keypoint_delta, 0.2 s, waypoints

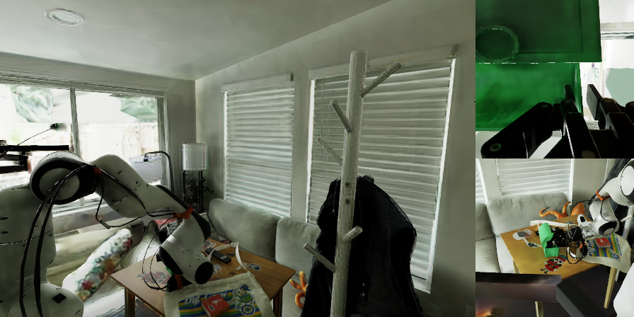R -297 508 980, -58 19 80, -81 0 -59, 20. Camera 609, 0 13 99, 100 0 0

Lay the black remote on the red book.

R520495471497501497504501502
